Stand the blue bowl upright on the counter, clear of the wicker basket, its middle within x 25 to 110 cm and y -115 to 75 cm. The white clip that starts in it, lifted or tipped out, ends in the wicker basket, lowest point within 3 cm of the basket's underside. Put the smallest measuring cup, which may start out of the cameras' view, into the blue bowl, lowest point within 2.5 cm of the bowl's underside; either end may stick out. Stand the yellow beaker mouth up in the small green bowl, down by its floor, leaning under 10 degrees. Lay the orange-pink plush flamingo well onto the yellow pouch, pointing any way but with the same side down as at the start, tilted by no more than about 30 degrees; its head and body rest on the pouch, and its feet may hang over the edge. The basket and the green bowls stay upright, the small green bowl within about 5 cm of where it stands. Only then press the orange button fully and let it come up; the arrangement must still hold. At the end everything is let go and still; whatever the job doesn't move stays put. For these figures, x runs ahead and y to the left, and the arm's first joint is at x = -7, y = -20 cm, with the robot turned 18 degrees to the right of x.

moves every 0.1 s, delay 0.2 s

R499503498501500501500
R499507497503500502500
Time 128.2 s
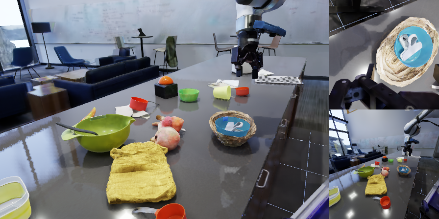C522 R574549440495593463416476451084e631451364

R497515492506499504500
R497521488508498505500
R496525486509498505460
R497524489509499505460
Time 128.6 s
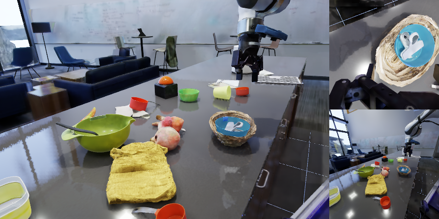C522 R574552440493594466417476450084e632451362

R497520491507499505460
R498511495504500503460
R498508497503500502460
R497508497504499502469
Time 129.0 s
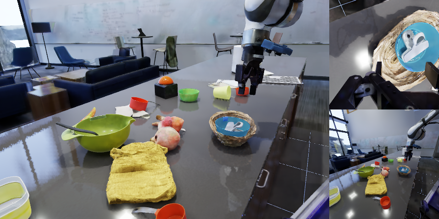C522 R572563435487597477420476445059e638451354

R498511495504499503478
R499508496503500503487
R499506498502500502500
R499504498502500501500
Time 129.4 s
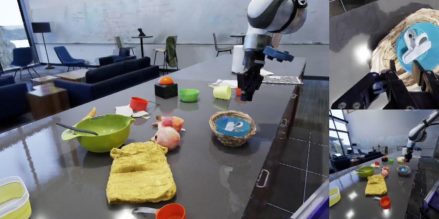C522 R572566433484597482421477443025e639451352

R499505498502499502500
R499505498503499502500
R499506498
R499503499
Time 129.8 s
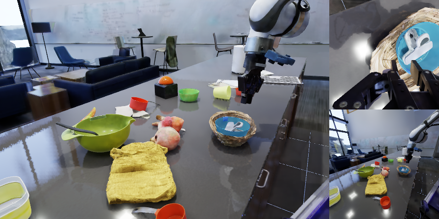C522 R572568433483597484422477442023e640451352

hold
hold
hold
hold
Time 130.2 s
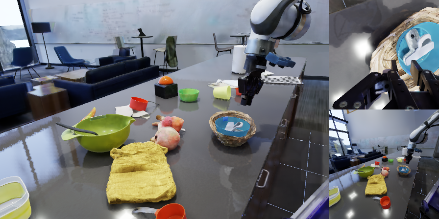C522 R571570432482597486422477442023e640451351

R499503499
R498507499
R496517497
R494524497
R494528496
R494528497
R495523497
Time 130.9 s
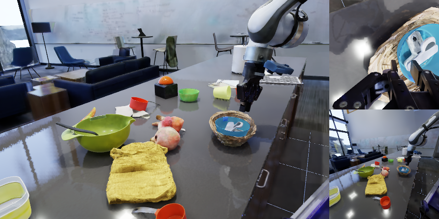C522 R570577431482597485422477442023e637451355

R495519498
R497510499
R498506500
R499502500501500501477
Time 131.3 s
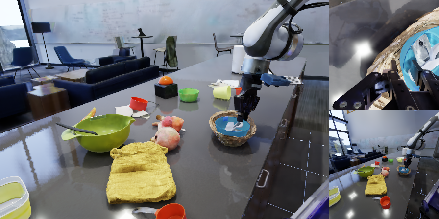C522 R568586430482597485422477442023e633451360

R499501500500500501477
R500501499500500500480
R500500500500500500489
hold
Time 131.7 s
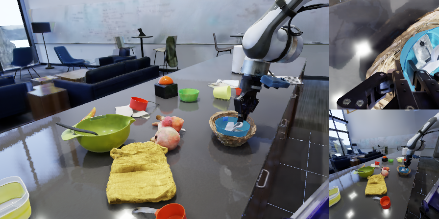C522 R568587430481597486422476442008e632451361

hold
R500495500
R500489500
R500476500
R501468500
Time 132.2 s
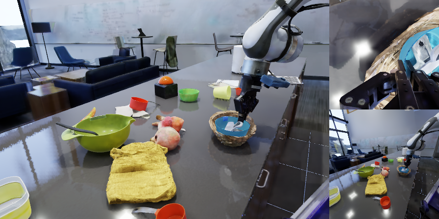C522 R568586430481597486422476442004e633451360

R501473499
R501483499
R501495500
R501497500
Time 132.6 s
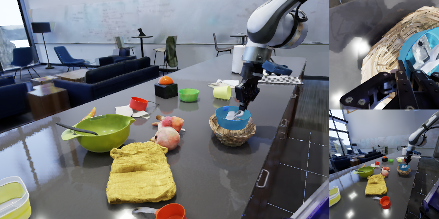C522 R568575430481597486422476442004e638451354

hold
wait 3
R499497498500499500497
R497495497500497500497
R492490492500494500497
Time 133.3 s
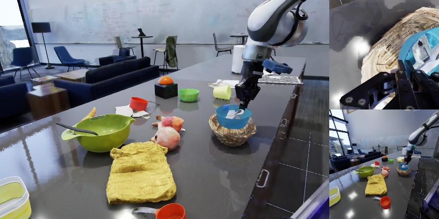C522 R568574430481597486422476442003e639451353

R487488488499493500497
R482487482499491500497
R479489480499489500497
R477492477499488500497
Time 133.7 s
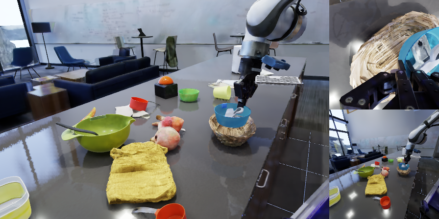C522 R564570425483597484428476435003e640451351

R476494477499489500497
R475498477499489501497
R475500477499489501497
R475503477499489500497
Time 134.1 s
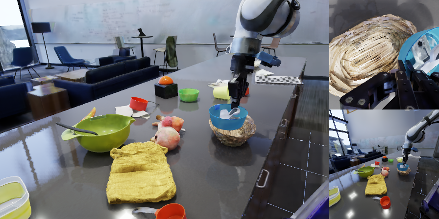C522 R555567416486597480440476424003e640451351

R475503477499488500497
R474506477498488500497
R475508478498489500497
R476511480499489500497
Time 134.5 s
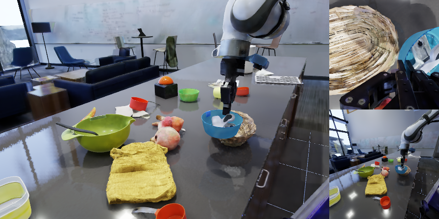C522 R545568405490597478454475415003e637451353

R476513480499489500497
R480519482499489500497
R481522484499489501497
R488514492499494501497
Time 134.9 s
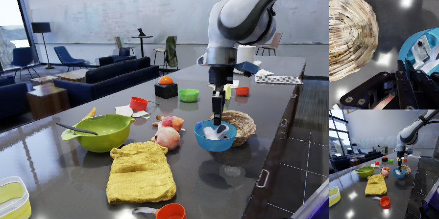C522 R537573396495597475469474408003e630451357

R492513495499496500497
R495514497500495500497
R494519495500494500497
R494512498500497501497
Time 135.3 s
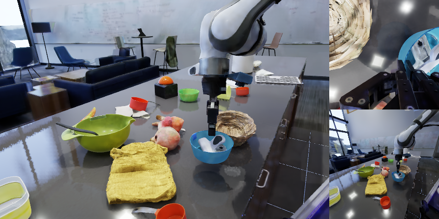C522 R533579392497596474479474406003e623451361

R496508499499498500497
R497508499
R498510499500498500497
R497509500
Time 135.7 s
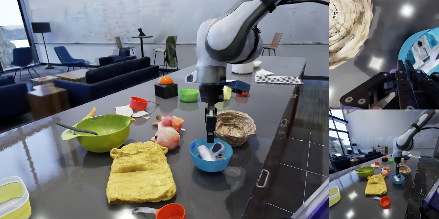C522 R532584391499596473483474405003e619452363

R498507499
R498506500
R498506500
R498507499
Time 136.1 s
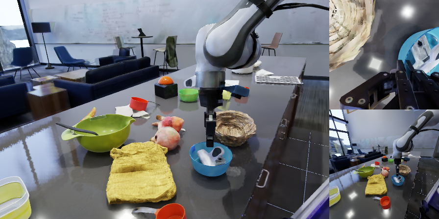C522 R531587391499596474484474405003e616452364

R498506499499499500519
R498503500499499501519
R498500500500500501517
R500500500500500500509
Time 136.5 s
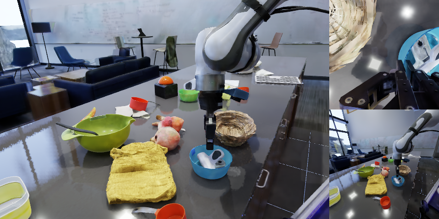C522 R531589391500596473485474405005e615453365

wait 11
R500498501
R500495502
R500487503
R501481503501499500500
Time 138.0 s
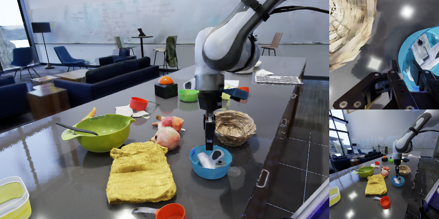C522 R531589391499596473485473405022e615452365

R503476500503496500500
R504477496505493500500
R504481488508490500533
R505484483509489500533
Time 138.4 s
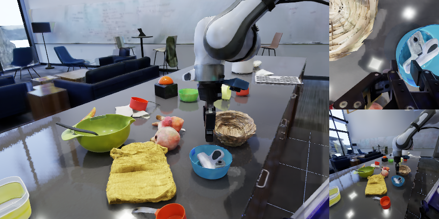C522 R531581392500597476490476403022e620452362

R506490481509489501530
R505493484508491502521
R504497487507493502513
R502498492504496501500
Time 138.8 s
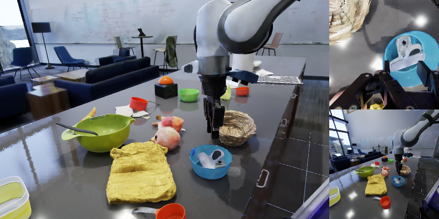C522 R532575386502599487504487401042e627451357

R502498494503496500500
R502499495503496501500
R502498492503496501500
R503498493503496501500
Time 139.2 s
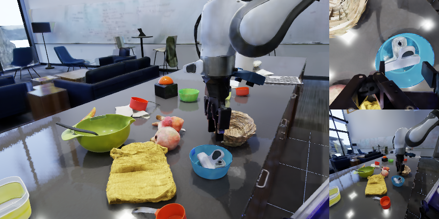C522 R533574382502600494513494401055e632451353

R502499495503497501500
R502499495502498501500
R503499495502497501500
R502499497
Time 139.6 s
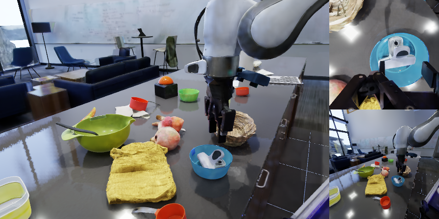C522 R533573379501600498519498402055e634451352

hold
hold
hold
hold
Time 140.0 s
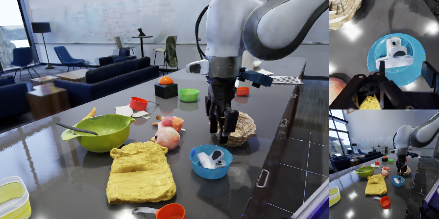C522 R534573378500600499521499402055e635451351

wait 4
R500504500
R500508500
R500518501500501500500
R498525501
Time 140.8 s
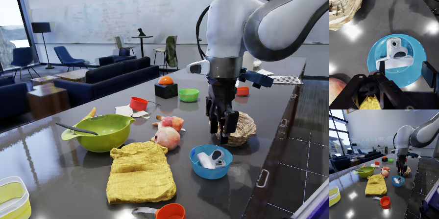C522 R534574378500600500521500402055e635451351

R498530501500502500500
R498529501
R499523501
R499518501
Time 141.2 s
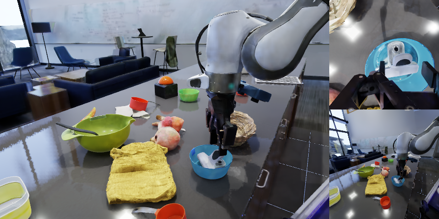C522 R534584378500600499519499402055e628451354

R499511500
R499507500
R499503501501500500460
R500501501501500500460
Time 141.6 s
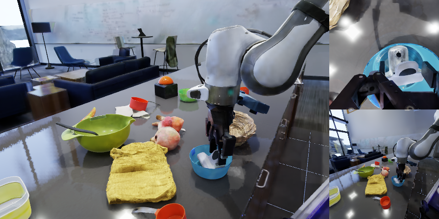C522 R534590378500600499519499402055e623451356

R500501500500500500460
R500501500500500500460
R499501500500500500466
R499501500500500499469
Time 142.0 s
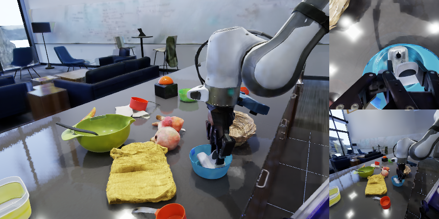C522 R534591378500600500519500402033e623451356

R500501500500500499469
R500501500500500500469
hold
hold
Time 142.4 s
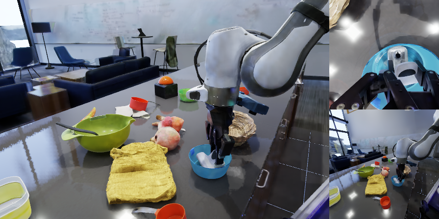C522 R534591378500600500519500402032e622451356

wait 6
R501495500
R501490500
R501478500
R500470499
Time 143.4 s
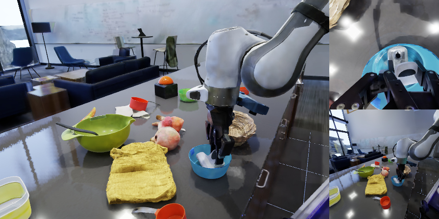C522 R534591379500600500519500402032e622451356

R500474498
R500483499
R500493500
R500496500
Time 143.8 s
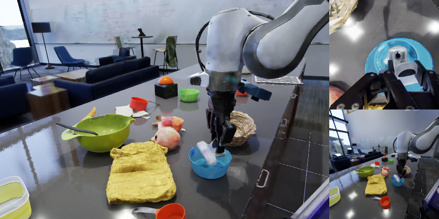C522 R534581378500600500519500402032e630451353

R500497499
R500498499
R500498499
R500498499
R500498499
hold
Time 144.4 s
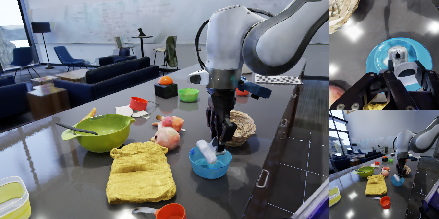C522 R534580379500600500519500402032e631451352

hold
hold
R502498503500501499490
R503495505
R507491513499504498490
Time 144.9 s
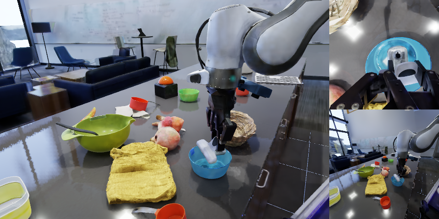C522 R534580378500600500519500402032e631451352

R510489518499506498490
R514488525498507497490
R515488526498507497490
R517489529498508497490
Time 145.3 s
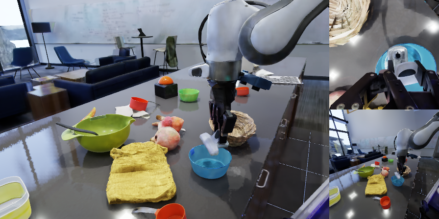C522 R536577383502600498513498401032e633451352

R517491530498508497490
R517493530498507497490
R516494530497507497490
R516496530497508497490
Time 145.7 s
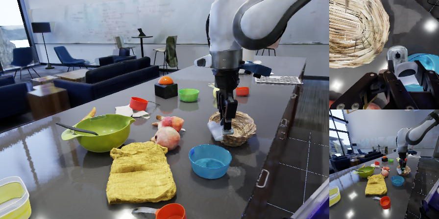C522 R544572396506600494500494400032e635451352

R516498531497508497490
R517501531498508497490
R517502530498508497490
R516507529497508497490
